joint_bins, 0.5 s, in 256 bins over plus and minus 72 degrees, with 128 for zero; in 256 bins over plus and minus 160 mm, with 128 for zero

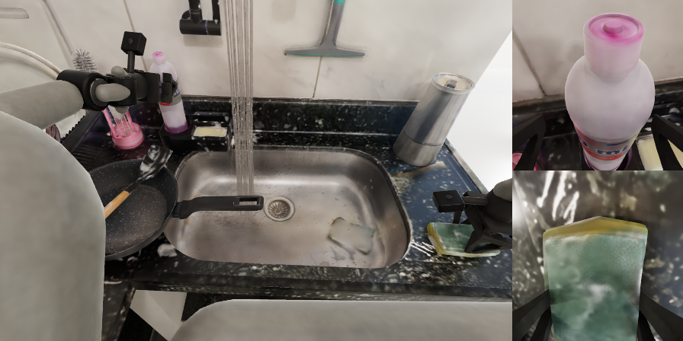R joints -62 83 -84 -100 10 12 -55, 348 -396 186, -9 11 -99, 97 -20 -11, 63. L joints -51 58 -48 -84 73 11 1, 682 318 365, 90 -17 -41, -19 -98 -2, 89. Torso joints 680. Base. Camera 65 60 682, 70 0 -72, 1 -100 1

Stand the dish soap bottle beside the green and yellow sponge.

128 128 128 129 128 128 129 233 129 120 131 136 124 129 126 141 128 128 128 128
